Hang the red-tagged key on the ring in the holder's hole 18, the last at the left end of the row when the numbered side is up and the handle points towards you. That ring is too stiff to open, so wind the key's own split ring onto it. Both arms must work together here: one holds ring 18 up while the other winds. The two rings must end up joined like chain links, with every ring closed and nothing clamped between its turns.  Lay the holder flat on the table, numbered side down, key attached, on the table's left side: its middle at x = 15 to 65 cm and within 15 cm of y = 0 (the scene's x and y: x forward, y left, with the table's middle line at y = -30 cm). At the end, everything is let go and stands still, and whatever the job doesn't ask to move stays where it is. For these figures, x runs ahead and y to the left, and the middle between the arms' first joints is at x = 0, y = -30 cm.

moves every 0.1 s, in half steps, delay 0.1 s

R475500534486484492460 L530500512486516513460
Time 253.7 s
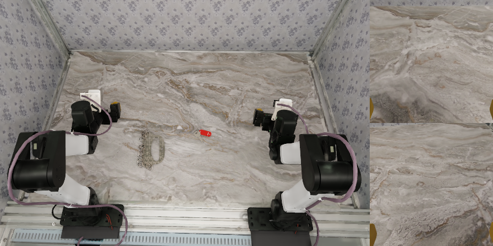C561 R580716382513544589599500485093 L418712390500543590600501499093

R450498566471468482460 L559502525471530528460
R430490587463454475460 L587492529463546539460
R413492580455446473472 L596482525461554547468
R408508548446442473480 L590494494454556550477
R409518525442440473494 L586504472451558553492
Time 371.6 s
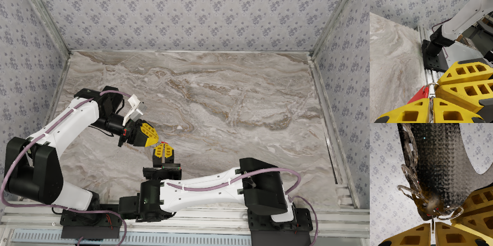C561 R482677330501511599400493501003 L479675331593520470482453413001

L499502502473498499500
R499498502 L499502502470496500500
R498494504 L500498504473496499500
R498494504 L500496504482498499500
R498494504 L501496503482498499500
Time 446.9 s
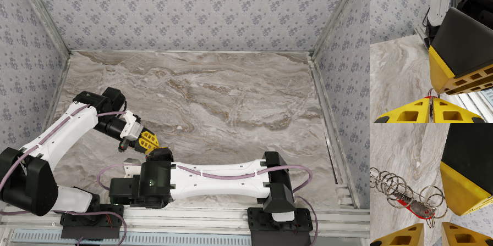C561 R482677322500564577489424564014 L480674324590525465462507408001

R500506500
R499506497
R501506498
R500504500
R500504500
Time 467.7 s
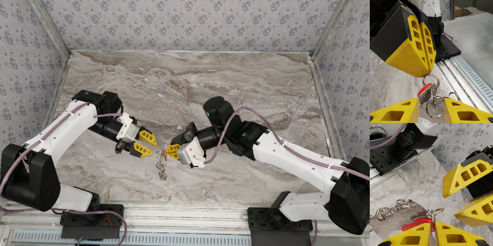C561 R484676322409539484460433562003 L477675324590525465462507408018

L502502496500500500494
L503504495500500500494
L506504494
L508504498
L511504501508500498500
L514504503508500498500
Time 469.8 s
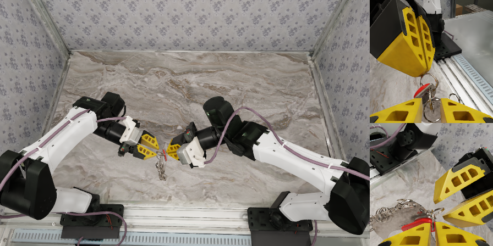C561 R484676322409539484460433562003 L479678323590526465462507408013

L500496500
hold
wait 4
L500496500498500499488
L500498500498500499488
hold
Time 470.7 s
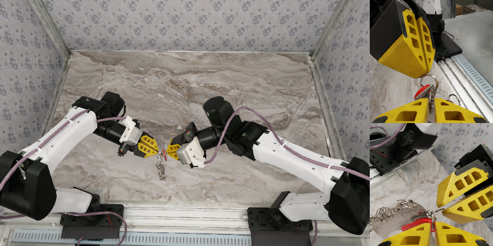C561 R484676322409539484460433562003 L479677323590526466462508408001

hold
hold
hold
hold
hold
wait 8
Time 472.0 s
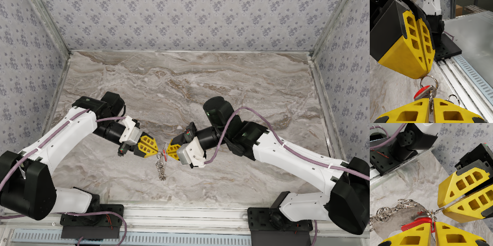C561 R484676322409539483460433562003 L479677322590525465462507408001

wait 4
R500500500500498500497
R501500498497496501497
R499502497497494501497
R498502495496492503497
R497504496495492502497
R497504496495490502497
R497504496494490503497
R496502498495490504497
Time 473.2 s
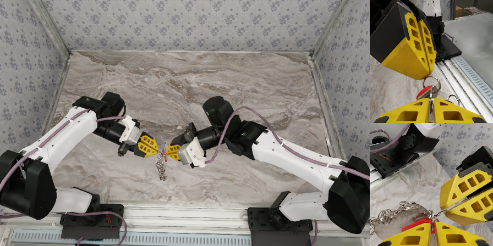C561 R484676321409538481459433562003 L479677322590525465463507408001

R496504495495490504497
R496504495495488504497
R496504495495488504497
R495504497494488503497
R496504495494490503497
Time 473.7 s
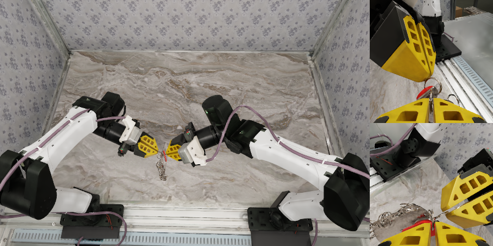C561 R483677321410535476458434562003 L479677322590525465463507408001

R496504495494490503497
R496500495496492503497
R497500496496492503497
R497500496497494501497
R497500496497494501497
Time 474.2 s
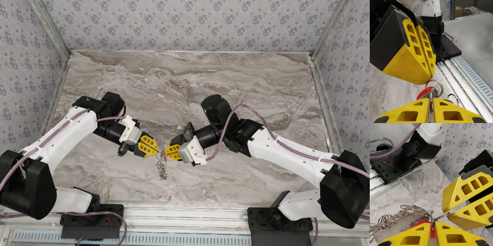C561 R483677321410534474457434562003 L479677322590525465462507408001

R497500496
hold
hold
hold
hold
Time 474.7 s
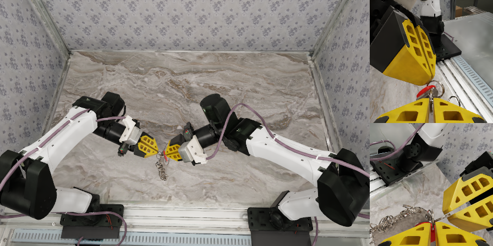C561 R483678321410533472456435562003 L479677322590525465462507408001

hold
hold
hold
hold
hold
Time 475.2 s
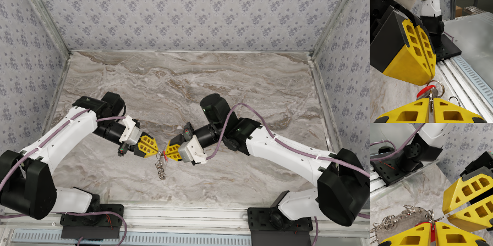C561 R483677321410534472456435562003 L479677322590525465462507408001

hold
hold
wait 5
R502500501500500500514
R502500501500500500510
R503498499505508491507
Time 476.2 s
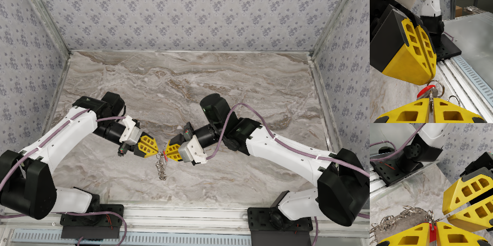C561 R483677321410533471456435562009 L479677322590525465462507408001

R502500501512516482500
R504500505519526474500
R507498504525530470500
R511498506527534467500
R512502511528536465500
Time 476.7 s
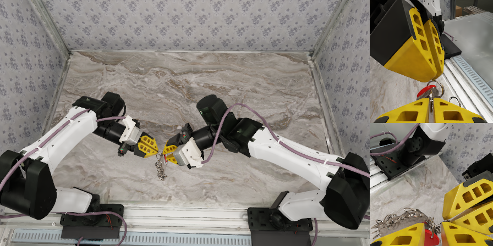C561 R482676319412543479453436561013 L479677322590525465462507408001

R515506515529538463500
R516508518527540462500
R516506520528542465500
R518502521528542465500
R519502524527544467500
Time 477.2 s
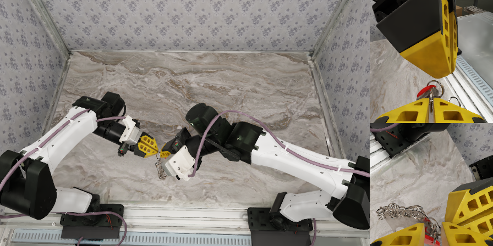C561 R481676317422563500448436557013 L479677322590525465462507408001

R520502527527544467500
R517506527528546465500
R516512529526546464500
R518516530522538473500
R521514532517530482500
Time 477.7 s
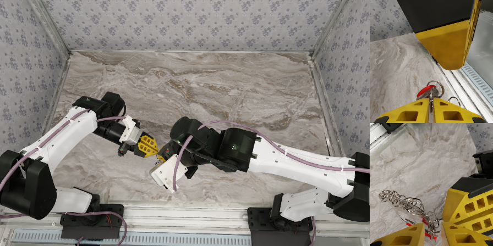C561 R481674316434573518446437556013 L479677322590525465462507408001

R521510532513524489500
R513504526508518493500
R507502520506516497500
R504500518507514499500
R503500515507510499500
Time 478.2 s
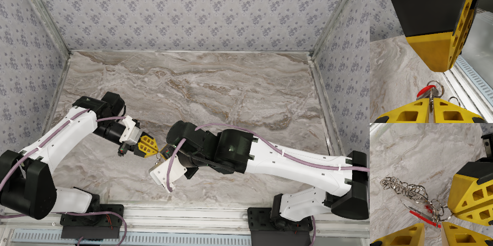C561 R483676318441576527447438558013 L479677322590525465462507408001

R503500511504508500500
R501502507
hold
hold
hold
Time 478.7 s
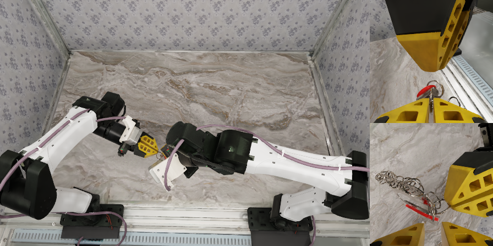C561 R484676320442576531449437559013 L479677322590525465462507408001

hold
hold
hold
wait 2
R501504498
R501504498
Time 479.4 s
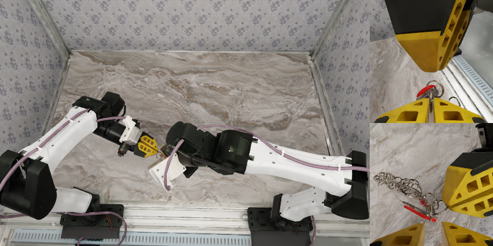C561 R483675320442575531449437559013 L479677322590525465462507408001

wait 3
R500502500497498501500
R499502502494496503500
R497502501491496504500
R496502500487496507500
R495500504487496507500
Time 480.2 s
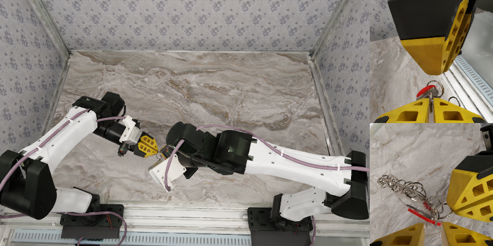C561 R483676319441576528449438560013 L479677322590525465462507408001

R495502504486496508500
R494504503486496508500
R493504501486494508500
R493500501490496506500
R495498502493496505500
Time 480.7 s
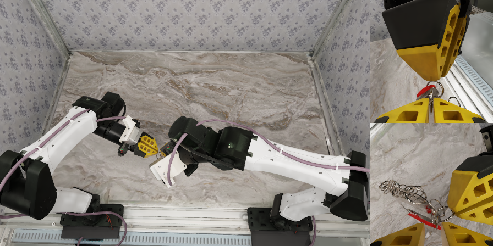C561 R482677320438575521450441563013 L479677322590525465462507408001

R496498500495498504500
hold
hold
hold
hold
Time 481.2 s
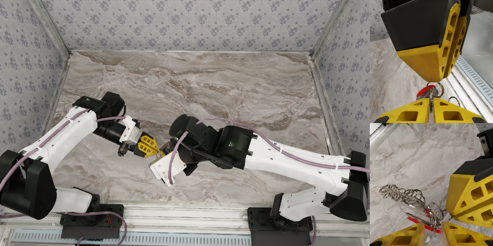C561 R482677319436575520451441564013 L479677322590525465462507408001

hold
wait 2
R502500501
R504500502
R504500502
R504500502
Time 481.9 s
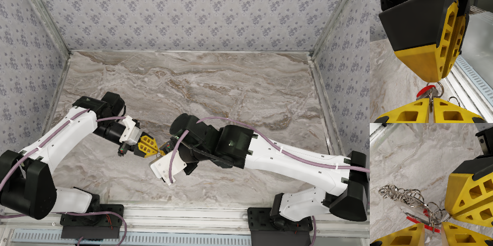C561 R482677320436574519451441564013 L479677322590525465462507408001

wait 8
R503498499
R503496499
R503496499
R503496499
R503496499
R503496499
R503496499
R503496499
R503496499
R503496499
R503496499
R501494498
R500494500
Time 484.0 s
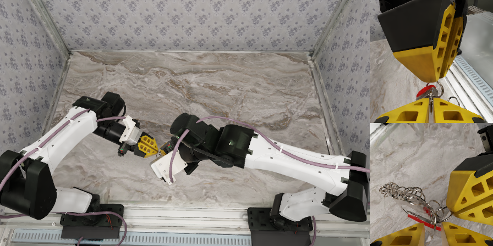C561 R482678320437575519450442564013 L479677322590525465462507408001

R500494500
R500494500
R500494500
R500494500
R500496500
hold
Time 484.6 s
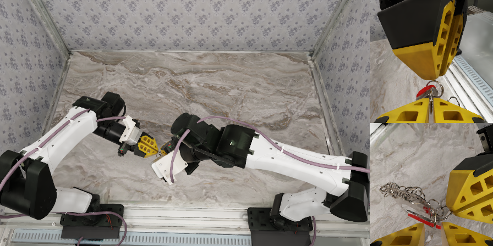C561 R483677320436575519451441564013 L479677322590525465462507408001

hold
R497498501
R496500503
R495500502
R495500502
R495500502
R495500502
R495500502
R495500502
R495500502
R495500502
R495500502
R496502503
R496504503
R497506501
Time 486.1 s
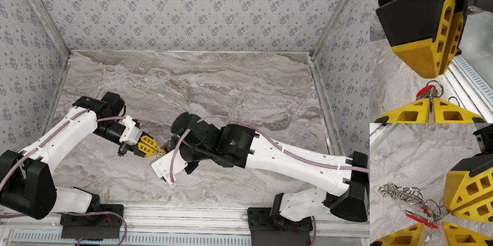C561 R482677320436574519451441564013 L479677322590525465462507408001

R497506501
R497504501
hold
hold
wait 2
R499500502500500500487
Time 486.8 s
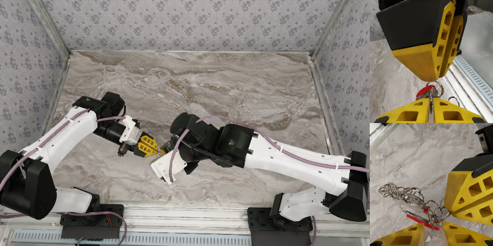C561 R482677320436575519451441564013 L479677322590525465462507408001

R500500500500500500487
hold
hold
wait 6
R500500500500500500514
R500500500500500500508
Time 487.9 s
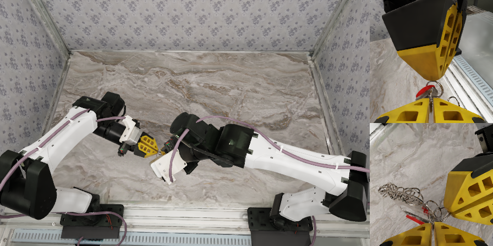C561 R482677320436575519451441564003 L479677322590525465462507408001

R500500500500500500505
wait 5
R498500499
hold
R496500498
hold
hold
hold
hold
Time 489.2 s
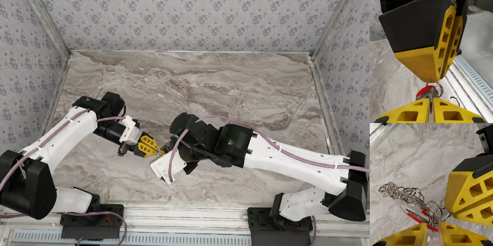C561 R482677320436575519451442564009 L479677322590525465462507408001

R499498502502500501491
R499498502502500501491
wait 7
R500498500494494506499
R500498500489486512499
R499498497484478521499
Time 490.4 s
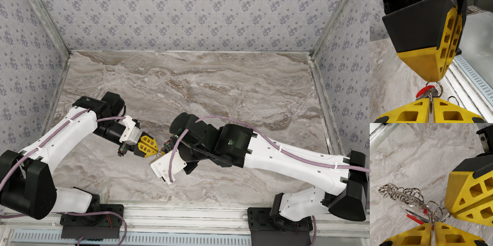C561 R482677320436575517450442565002 L479677323590525465463507408001

R498498495482472524499
R499498493483470527499
R500496488485470528499 L502496496
R500496488484470530499 L502496496
R500494488484468530499 L502494496
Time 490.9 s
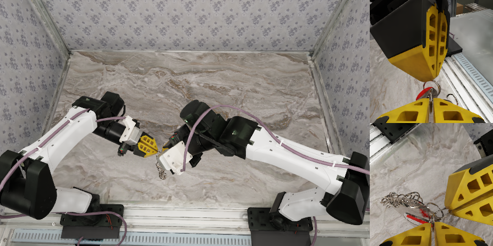C561 R482678321426568501449444565002 L478678323590527466463507408001

R499494486484468530499 L502494496
R497494485482466529499 L502496496
R495496484481466531499
R495498484479464530499
R495498484479464530499
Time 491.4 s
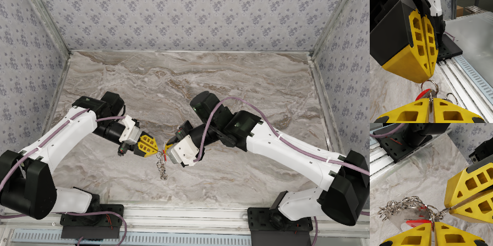C561 R483677322418554481448443563002 L479677323591525466463508407001

R496498482479462530499
R496496482478462531499
R494496481480462532499
R495494479484470525499
R497490480491480520499
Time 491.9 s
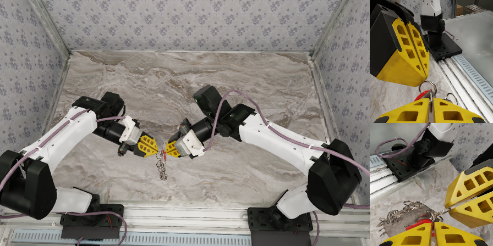C561 R483678323416541464446443562002 L478677323590526466463507407001

R498490483495486513499 L501496498
R497490485496490511499 L503496499
R499492486495490509499
R499492486495490509499
R499492486495492509499
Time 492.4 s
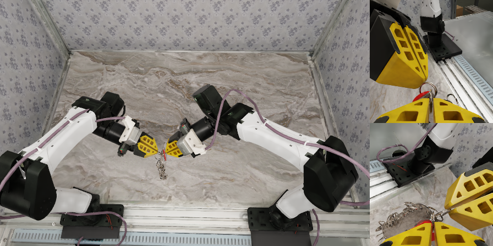C561 R483678322416538461446442560002 L478677323590526466463508408001

R499492486495492509499
R500492488496492507499
R500492488496492507499
R500492488494494506499
R500492488494494506499
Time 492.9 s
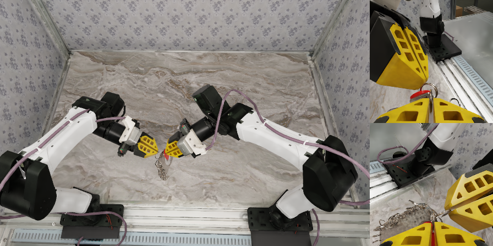C561 R483678322416537460445441560002 L479677322590525465463507408001

R500492488494494506499
R500494488495494504499
R500494488495494504499
R500492488494494506499
R500492487493492508499
R500490487491490509499
R501490485490488510499
R501490485489488512499 L500502504
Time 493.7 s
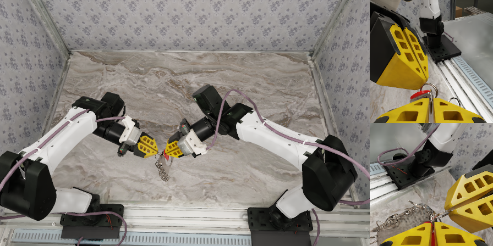C561 R483678322416535458446441560002 L479677322590525465463507408001

R502488483489488512499 L500502504
R501488482489488512499 L500502504
R503488481490488510499 L502504505
R502488480489488512499 L502504505
R503486481489488512499 L501504507
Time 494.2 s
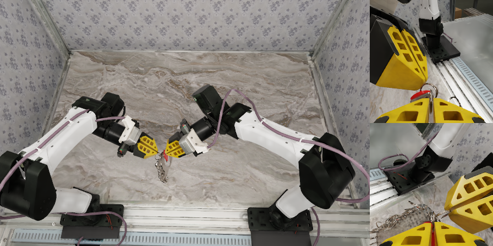C561 R483678321416531455446441560002 L478676322590524465463506407001

R503486479489486512499 L501504507
R503486479487486511499 L501506507
R503486479490488510499 L501506507
R503486481491488509499 L502506508506500501500
R503486481493490508499 L502506508506500501500
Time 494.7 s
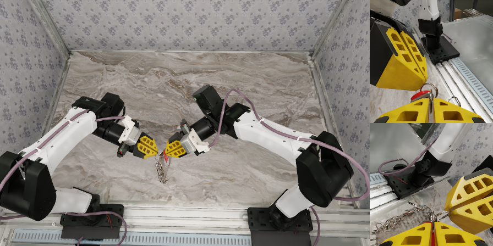C561 R483677321416528453446441560002 L478676321590524465463505407001

R503486481492490507499 L501506510506500501500
R503488481492492507499 L501506510506500501500
R502488483493492505499 L501508510506500501500
R502488483493492505499 L501508510506500501500
R502488483493492505499 L501508510506500501500
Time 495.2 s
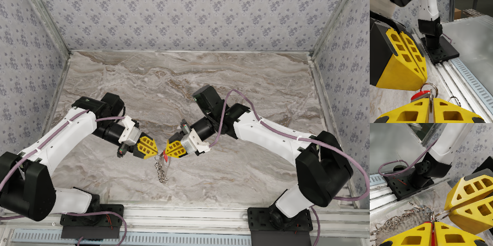C561 R483677321416527452446441560002 L478676321590524465463505407001

R502488483493492505499 L501508510506500501500
R502488483493492505499 L501508510506500501500
R502488483493492505499 L501508510506500501500
R505488482493492505499 L501508510506500501500
R505488482493492505499 L501508510506500501499
R508488481493492505499 L501508510506500501500
R508488481493492505499 L501508510506500501500
R510488482493492505499 L501508510506500501500
R512488482491492504499 L501508510506500501500
R512488482491492504499 L501508510506500501500
R512490482491492504499 L501508510506500501500
R512490482490492501499 L500508509506500501499
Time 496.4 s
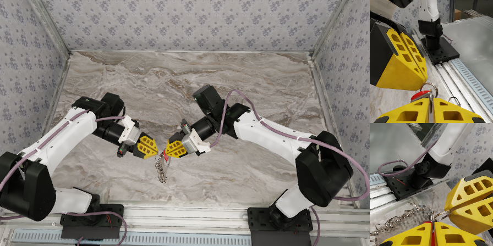C561 R483677321416526452447439559002 L479676321591524465463506407001

R513490480490492501499 L500508509
R511490479488492500499 L501508507
R511490479487494500499 L499508506
R511490479485494499499 L499508506
R509490480487494500499 L499508506
